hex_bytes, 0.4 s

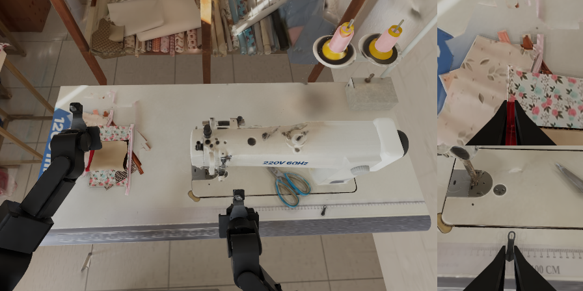R 68 780 145, -5 75 66, 100 0 7, 10. L -379 792 373, -7 83 56, 99 1 10, 8. Base. Camera 827, 3 92 40, 100 -3 0

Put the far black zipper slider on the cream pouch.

81772580882A8107B6FFF81E7E682281582F7F8FFF800800800
